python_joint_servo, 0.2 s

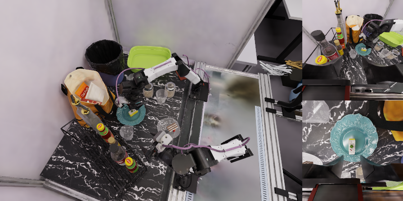R joints 38 131 119 -55 -8 -17, 393 17 92, 22 34 -91, 83 -55 0, 58. L joints 33 32 54 -31 58 8, 213 281 344, 91 -41 -9, -41 -91 1, 69. Camera 142 451 972, 15 -49 -86, -96 -28 0
right.servo_j([0.661, 2.286, 2.074, -0.967, -0.132, -0.290])
right.gripper.move(0.058)
left.servo_j([0.583, 0.560, 0.936, -0.544, 1.006, 0.136])
left.gripper.move(0.069)

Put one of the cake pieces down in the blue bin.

right.servo_j([0.671, 2.319, 1.997, -0.858, -0.123, -0.280])
right.gripper.move(0.057)
left.servo_j([0.583, 0.560, 0.936, -0.545, 1.006, 0.136])
left.gripper.move(0.070)
